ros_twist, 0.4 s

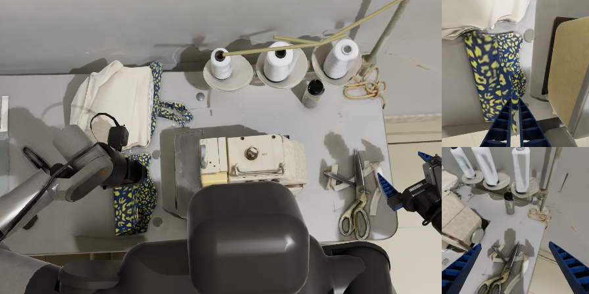R 246 -406 245, 75 33 -58, 40 -92 0, 101. L 279 203 88, 1 -20 -98, 3 -98 20, 9. Camera 8 6 1421, 25 -2 -97, -6 -100 0

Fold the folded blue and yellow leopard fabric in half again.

right_twist: {linear: {x: 0.000, y: 0.000, z: 0.000}, angular: {x: 0.00, y: 0.00, z: 0.00}}
right_gripper: {position: 0.101}
left_twist: {linear: {x: 0.001, y: -0.046, z: -0.070}, angular: {x: 0.00, y: 0.00, z: 0.00}}
left_gripper: {position: 0.000}
